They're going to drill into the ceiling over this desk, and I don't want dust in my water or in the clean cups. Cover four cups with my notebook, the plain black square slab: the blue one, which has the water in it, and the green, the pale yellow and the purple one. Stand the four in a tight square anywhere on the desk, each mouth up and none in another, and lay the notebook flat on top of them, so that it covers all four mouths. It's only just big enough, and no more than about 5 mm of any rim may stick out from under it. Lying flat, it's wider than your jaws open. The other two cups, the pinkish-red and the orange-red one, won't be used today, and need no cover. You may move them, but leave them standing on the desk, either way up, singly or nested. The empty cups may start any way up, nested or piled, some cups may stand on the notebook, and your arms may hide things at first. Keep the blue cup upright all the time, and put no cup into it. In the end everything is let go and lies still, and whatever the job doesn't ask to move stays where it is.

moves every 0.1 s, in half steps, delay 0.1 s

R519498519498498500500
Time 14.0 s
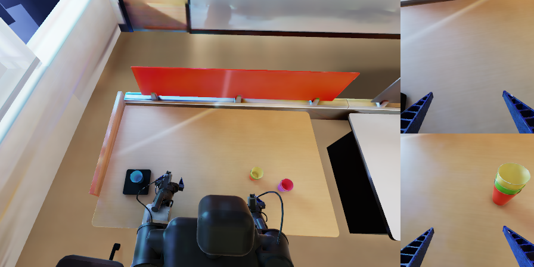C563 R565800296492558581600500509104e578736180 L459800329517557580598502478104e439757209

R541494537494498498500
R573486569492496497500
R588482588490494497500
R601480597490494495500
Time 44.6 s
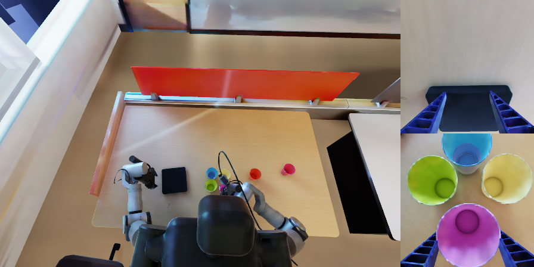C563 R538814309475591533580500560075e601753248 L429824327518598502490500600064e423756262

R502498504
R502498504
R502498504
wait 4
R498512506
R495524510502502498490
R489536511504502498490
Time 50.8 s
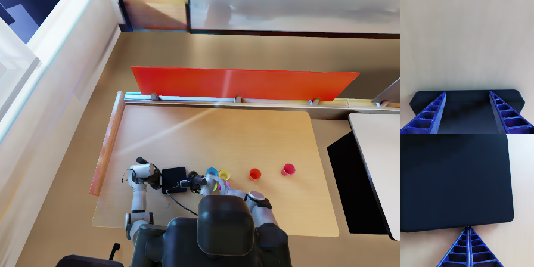C563 R477834332448580531492460591003e563752276 L435833328516599501490500599064e425757263

R480490495 L520496503
R480484495 L520490503
R478478496 L522486502
R476464496e503486518 L520476505
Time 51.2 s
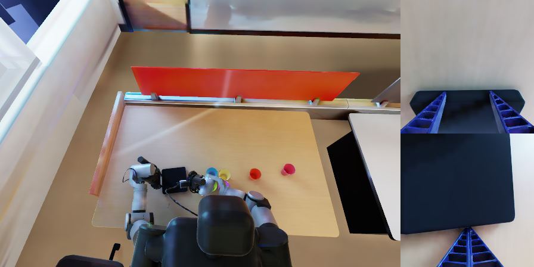C563 R477833332449581530492460591003e563751277 L436831328515599501490501599064e425757263

R474452498e508482522 L520466505e484492501
R472432496502494504500 L520448505e474486502
R471422492502496506500 L520436503
R470440496503496508500 L519456507502504496500
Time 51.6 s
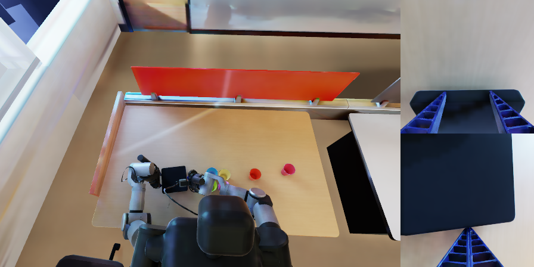C563 R477824332450581531492460591003e565748280 L436822328515599501489501599064e422756263

R472468496503496508500 L522482506502502494500
R474482494500498506500 L524496504502502494500
R474482494500498506500 L524496504502502494500
R472482494501496508500 L524496504502502494500
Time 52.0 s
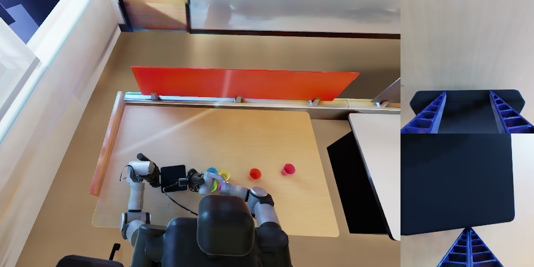C563 R477823332450581531492460591003e566748281 L436821328514599501489501599064e421755263

R472482494501496508500 L522498504502502494500
R471482492501496508500 L522498504502504494500
R471482492501498508500 L522498504502504494500
R472482494501498508500 L522496504502502494500
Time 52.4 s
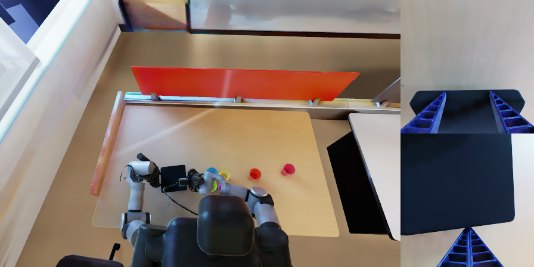C563 R477823332450581531492460591003e566748281 L436821328515599501489501599064e421755263

R472482494501496508500 L522496502502502494500
R471482492501496508500 L522496502502502494500
R472482494501496508500 L522496504502502494500
R472482494501496508500 L522496504502502494500
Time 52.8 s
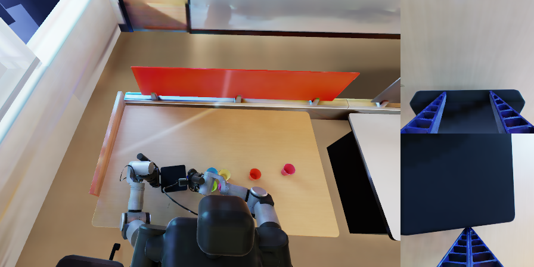C563 R477823332450581531491460591003e566748281 L436821328514599501489501599064e421755263

R472480494501498508500 L524496504502502494500
R472480494503498508500 L524496504502502494500
R472482494502496506500 L522496504502504494500
R487470489500498506500 L538484503502504494500
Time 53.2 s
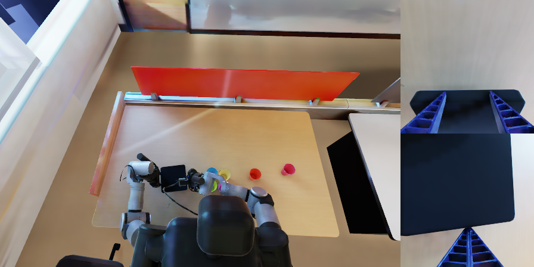C563 R477823333450581531492460591003e568747281 L436821328515599501489501599064e422755263

R503456488501500508500 L554472502502506494500
R529438488501502508500 L580452504504508494500
R543426483501502508500 L594440504502510494500e498490522
R551422482501502508500 L603436505504512494500e494484530
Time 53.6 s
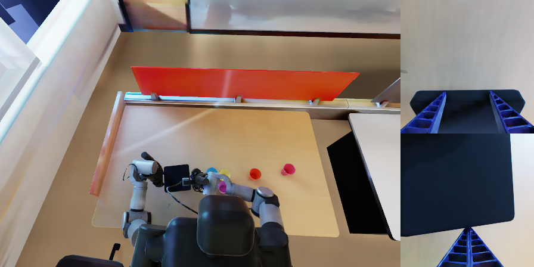C563 R488815332452581533495460591003e577746280 L446813328515599500490501600064e423755266

R549426479501502508500 L600440503502514496500
R559442478501504508500 L610454502502512494500
R567454479501504508500 L618466502504512494500
R572472475501504508500 L626482499504514494500e533494538
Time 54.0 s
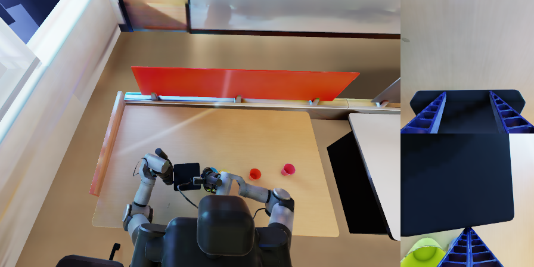C563 R505805329454581535499460591003e594742276 L463804328515599499496501600064e426753272

R576480475501506508500 L630488501502516494500
R581486476501506508500 L634494501501514492500
R579484479501504510500 L632494499502512494500
R577486479501504508500 L630496499502512494500e551484543
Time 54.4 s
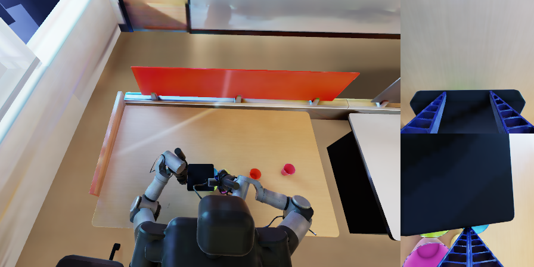C563 R527805326456581538505460591003e610735266 L485804327514599498503502600064e435752280

R575486479503506508500e560462438 L628494499502512494500e547476547
R555494480503504508500e544472445 L608502501502512494500
R543504483501502508500 L596512499501510492500
R515502489501500508500 L570512499501506492500
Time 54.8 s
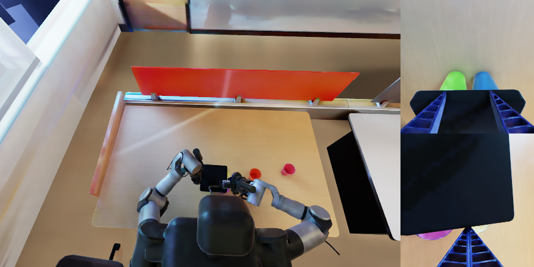C563 R545806323458581541510459591003e620728256 L503806327514599497510502600064e444749286

R501500492501500508500 L554504500501504492500e506482522
R484492497503498508500 L536496502502502494500e495482520
R474488498503496508500 L526492504504502494500
R470486498503496508500 L524492502504502494500
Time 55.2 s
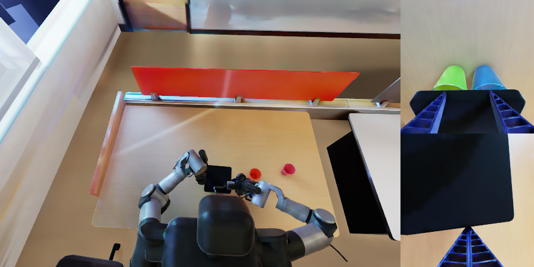C563 R549808322459581541511460591003e622726253 L507807327514599497511502599064e446748288

R470486498501496508500 L524492502502502494500
R470486498501496508500 L524492500501502492500
R472486498503496508500 L524490500501502492500
R472488498503496508500 L526490500501502492500
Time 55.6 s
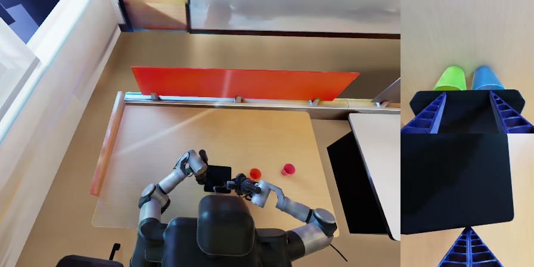C563 R549808322458581541511460591003e622726253 L507808327514599497511502599064e446748288

R472486498503496508500 L526490500501502492500
R472486498503496508500 L524490500501502492500
R472486498503496508500 L524490500501502492500
R474494500503498508500 L528498502501502492500
R478500500503498508500 L532504504501502492500
R478506498501498508500 L530510504502502494500
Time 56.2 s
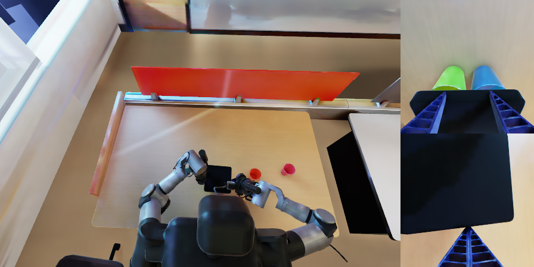C563 R549809322458581541511459591003e622727253 L508809327514599497511502599064e445747289

R474506498501498508500 L528510504502502494500e495486514
R472502498501498508500 L526506502502502494500e489484515
R468498498503496508500 L522500502502502494500
R470494498503496508500 L524496500501502492500
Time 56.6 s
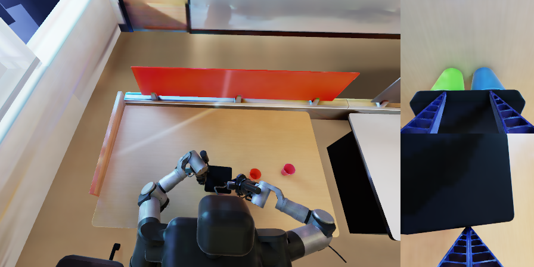C563 R550812322459581541512460591003e622728253 L508812328514599497512502599064e445746290

R470490496501496508500 L522496500501502492500
R470488496501496508500 L522494500501502492500
R470488498503496508500 L522494498502500494500
R470488498503498508500 L524494498502500494500
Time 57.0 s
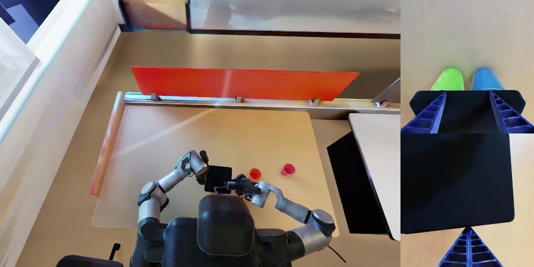C563 R550812322459581541511460591003e622728253 L508812328514599497512501599064e445746290

R470488496501498508500 L524494498502502494500
R470488496501496508500 L522494498501502492500
R470488496501496508500 L522494498501502492500
R470488498501496508500 L524494498502500494500
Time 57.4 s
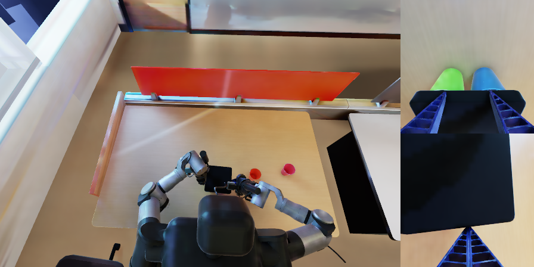C563 R550812322459581541512460591003e622728252 L508812328515599497512501599064e444746290

R482492495503496508500 L512496501502500494500
R493498492503496508500 L502496502502502494500
R509498491500498506500 L486496505500502494500
R527500490 L472496508
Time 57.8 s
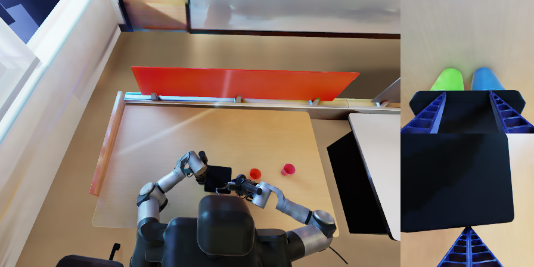C563 R549812322455579541512459591003e623726251 L508811328517599497513501599064e442746289

R538496493500500500540 L457482511500498498539
R536494492500500498540 L455468509500500498539
R530494494500500498540 L457464509502500500526e455474509
R524498494500500500540 L458468507502500500506e455472509
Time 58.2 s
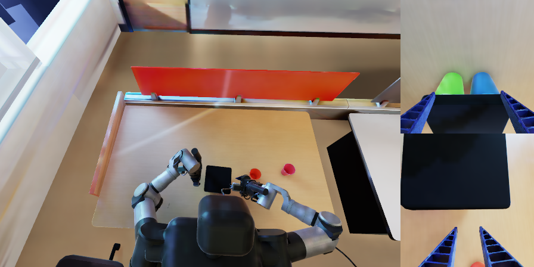C563 R556810321455579541512459591047e626721250 L499806329518598497512501599102e436744289

R518502497500500500540 L472478508
R512504495498500500540 L486488505
R506502498500500500525 L496494502
R504500500500500498511 L498498502
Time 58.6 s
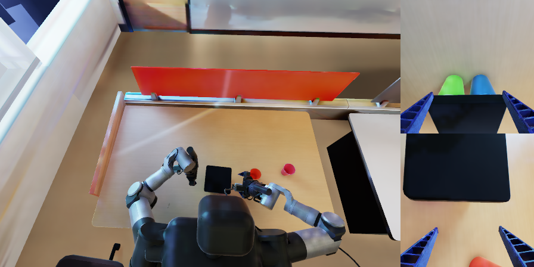C563 R558811320454579541512459591101e627719249 L495803330518598497513500599102e431741290

hold
hold
hold
hold
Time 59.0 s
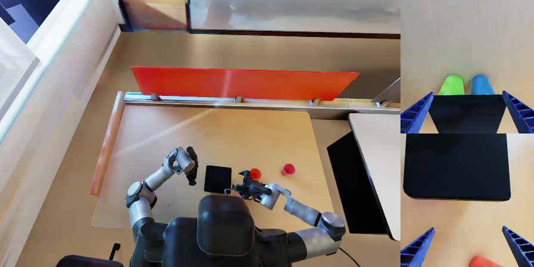C563 R558811320455579541512460591102e627719249 L495803330518598497513500599102e431741290

hold
hold
hold
hold
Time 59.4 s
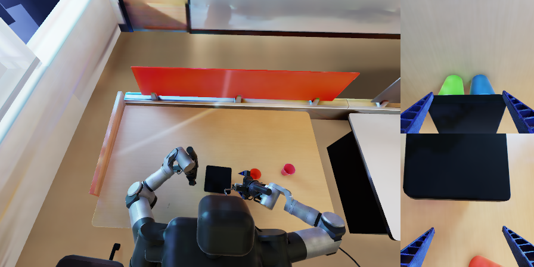C563 R558811320455579541512460591102e627719249 L495803330518598498513500599102e431741290

hold
hold
hold
hold
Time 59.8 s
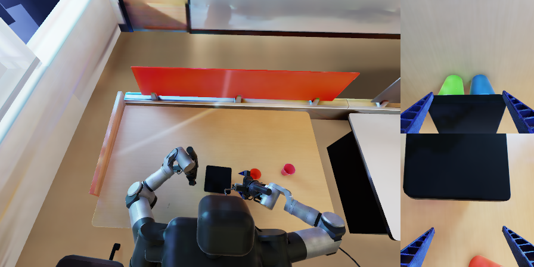C563 R558811320455579541512460591102e627719249 L495803330518598498513500599102e431741290

hold
hold
hold
hold
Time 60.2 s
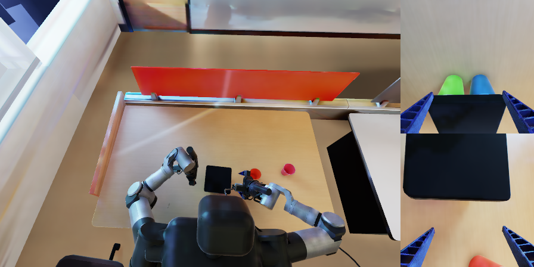C563 R558811320455579541512460591102e627719249 L495803330518598498513500599102e431741290

done
